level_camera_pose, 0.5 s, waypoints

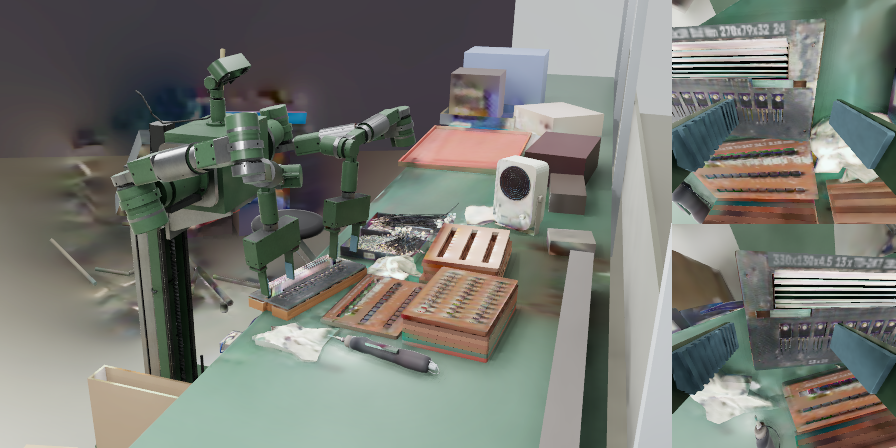R -146 758 1651, 8 99 10, 62 -12 78, 86. L 22 756 1856, -7 99 -9, 62 12 78, 85. Camera 832, 0 34 94, 100 0 0
R464690663508599510562488578086 L505689714493599491562512578085

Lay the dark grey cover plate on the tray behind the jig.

R465695662507599510561488578086 L505695713493599491562512578086
